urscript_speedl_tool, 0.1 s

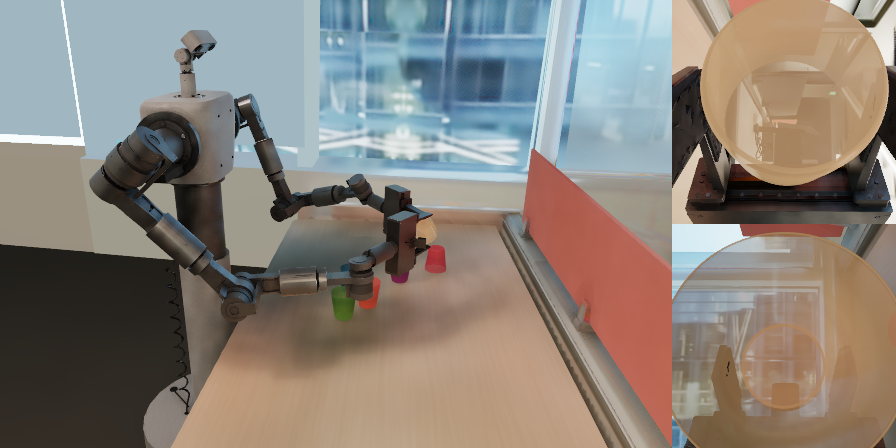R 268 559 1470, 66 1 75, 0 100 0, 94. L 262 561 1533, 48 0 -88, 1 -100 0, 61. Camera 808, 0 34 94, 100 0 0

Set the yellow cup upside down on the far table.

speedl(in_tool([0.018, -0.012, -0.031, 0.00, 0.00, 0.00]), a=5) # right
rq_move(0) # right
speedl(in_tool([0.032, 0.000, -0.034, 0.00, 0.00, 0.00]), a=5) # left
rq_move(136) # left
